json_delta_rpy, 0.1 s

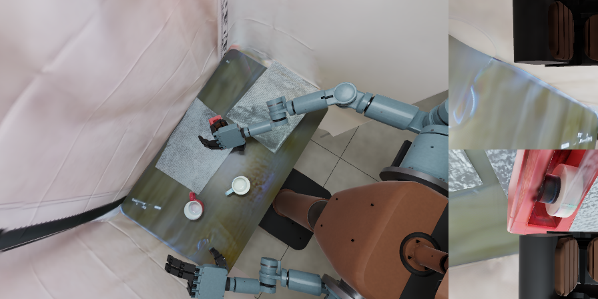R 574 -85 65, 46 -57 -68, -82 -56 -9, 132, tips -78 -47 122, -120 -196 99, -96 -210 94, -14 -82 62, 5 -92 53. L 363 412 172, 29 2 -96, 69 69 23, 147, tips -81 47 121, -118 210 87, -92 222 82, -12 82 61, 8 91 53. Camera 439 97 1059, 8 -11 -99, -84 -55 0

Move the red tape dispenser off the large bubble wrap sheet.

{"right": {"position": {"x": 3.8, "y": -1.5, "z": -1.6}, "rotation": {"roll": -0.1, "pitch": -0.2, "yaw": 0.1}, "grip": 0.92}}
